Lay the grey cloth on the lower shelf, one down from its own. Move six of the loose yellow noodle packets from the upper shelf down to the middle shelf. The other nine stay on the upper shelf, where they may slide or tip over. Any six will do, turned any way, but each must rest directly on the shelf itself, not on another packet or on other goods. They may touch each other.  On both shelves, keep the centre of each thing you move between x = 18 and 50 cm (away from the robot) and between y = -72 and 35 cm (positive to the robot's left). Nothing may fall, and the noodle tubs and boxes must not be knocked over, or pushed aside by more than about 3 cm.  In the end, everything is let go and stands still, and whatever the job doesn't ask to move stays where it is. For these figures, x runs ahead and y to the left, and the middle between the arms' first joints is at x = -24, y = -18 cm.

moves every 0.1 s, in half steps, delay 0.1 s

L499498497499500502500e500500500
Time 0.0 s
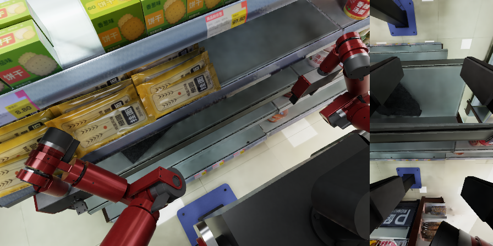C565 R613690365500600498588501547078e650672352 L419688269501600496411499455078e470659266

L495494488494500506500e501504498
L491490479488502509500e502506496
L488484471483502514500e503508495
L488476464479502518500e504512493
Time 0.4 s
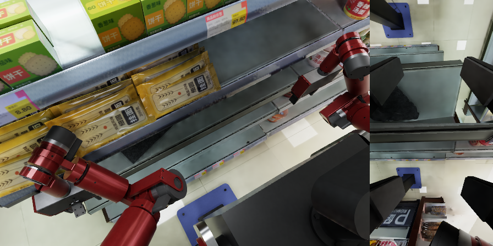C565 R613690365500600498588501547078e650672352 L417685263492599486411486456078e471661265

L489468458477502522500e507514492
L492462457476500523500e507516490
L494458456473500524500e507516490
L499452456473500524500e508516489
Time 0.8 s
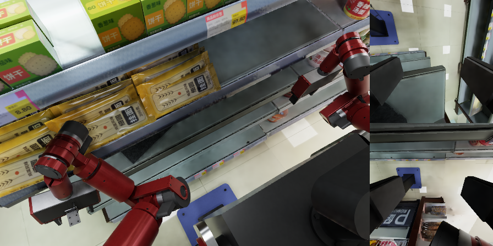C565 R613690365500600498588501547078e650672352 L415676253474591467416462462078e472664263

L507450458475500525500e510516490
L512450461476498523500e511516488
L517450464479498523500e510514490
L520452468481498522500e510514490
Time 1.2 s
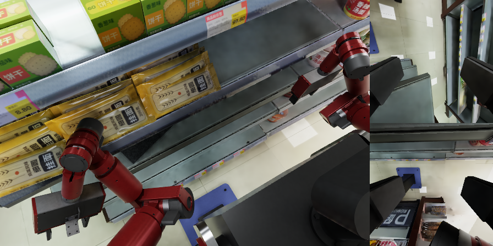C565 R613690365500600498588501547078e650672352 L418664244459577451426441469078e474667261

L522460471483496518500e509512491
L524466477485496515500e509510491
L521472482489498512500e508508493
L517480486493498508500e505506496
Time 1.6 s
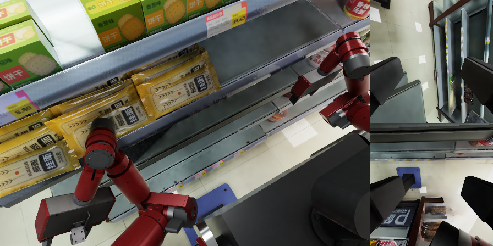C565 R613690365500600498588501547078e650672352 L423658240453567443433431473078e476669260

L509490491e504502497
L502498496e503502499
hold
hold
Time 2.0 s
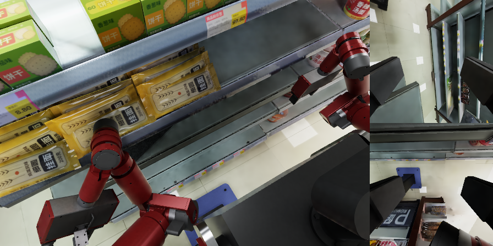C565 R613690365500600498588501547078e650672352 L424656238453566442434429473078e476670259

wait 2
L497504505498506499500e500506496
L491514520492524493500e498516487
L487528536485548485500e496528478
L488540551477566479500e498538467
L496552562469582474500e498544458
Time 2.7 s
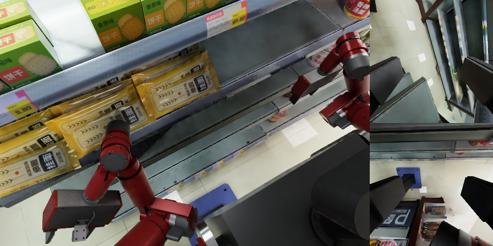C565 R613690365500600498588501547078e650672352 L421662246442566453423436505078e476675254

L511564567460594469500e498548449
L528574565451600469500e501548444
L546580557446602469500e504546438
L560582544444600469500e507540438
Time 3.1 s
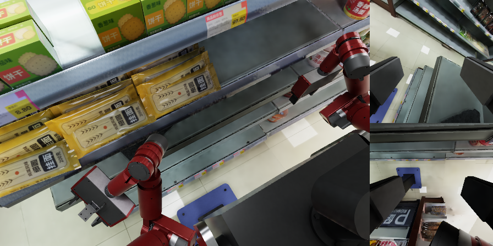C565 R613690365500600498588501547078e650672352 L427678261433571479445471578078e476684244

L567576527445592475500e508534439
L568566512452578479500e509526446
L555552503463558484500e507518458
L533530498480534491500e503512474
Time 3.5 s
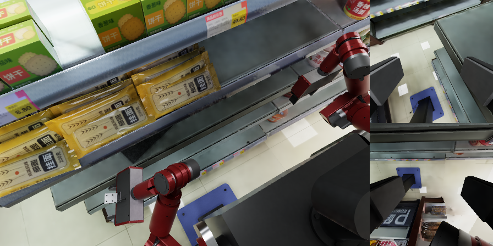C565 R613690365500600498588501547078e650672352 L441692265437577492499509600078e478690234

L513510498493512496500e501504489
hold
hold
hold
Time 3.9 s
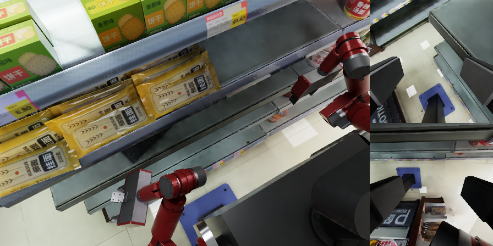C565 R613690365500600498588501547078e650672352 L443693265438578493505512599078e478691231

hold
L499500502499502502500e499500497
L497500510497508501500e498500499
L493502521495516502500e498500499
L490500531493524505500e496500500
L490500540490530506500e495500502
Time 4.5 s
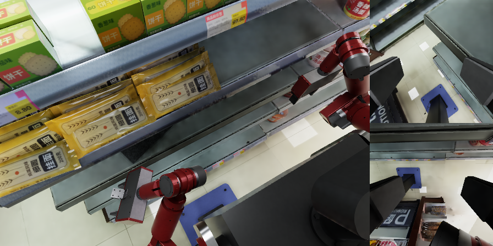C565 R613690365500600498588501547078e650672352 L441693271435576499519517597078e478691231

L489502549485536506500e496500503
L488502555485540508500e494500503
L492502561484546509500e494500503
L493504567481550510500e494500503
